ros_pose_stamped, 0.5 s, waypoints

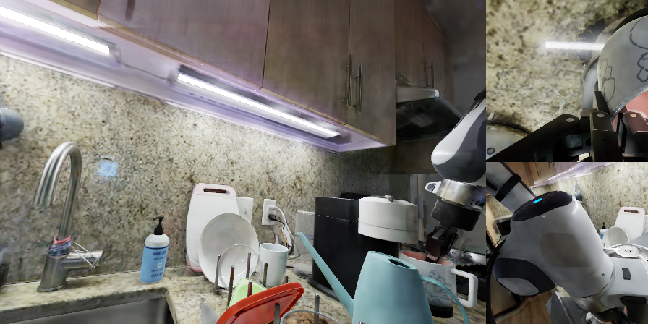R 472 -268 153, 31 -13 -94, 30 95 -3, 7. Camera 491 465 287, 67 -73 14, -74 -66 10
pose: {position: {x: 0.4719, y: -0.2682, z: 0.1527}, orientation: {x: 0.148, y: 0.974, z: -0.041, w: 0.168}}
gripper: {position: 0.0073}

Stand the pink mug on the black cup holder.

pose: {position: {x: 0.4674, y: -0.2679, z: 0.1506}, orientation: {x: 0.146, y: 0.975, z: -0.040, w: 0.164}}
gripper: {position: 0.0336}
